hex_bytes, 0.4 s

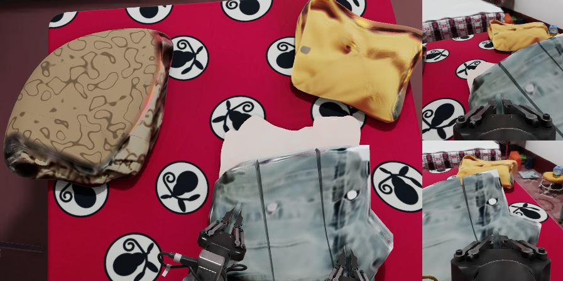R 263 1269 239, 15 54 83, 98 0 -18, 10. L 52 1267 318, 32 54 78, 93 -1 -37, 10. Camera 1356, 0 94 35, 100 0 0

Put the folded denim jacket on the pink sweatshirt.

80D8038007F07FC80FB4780580E7F77E4800804B1B
